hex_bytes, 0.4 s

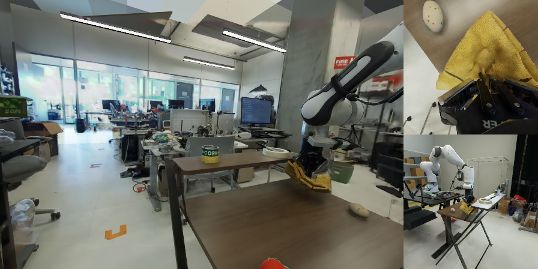R 452 251 639, 1 100 1, -100 1 2, 11. Camera 329, 1 16 99, 100 -6 0

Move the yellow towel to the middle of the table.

A609707A37FE8018FAFE9
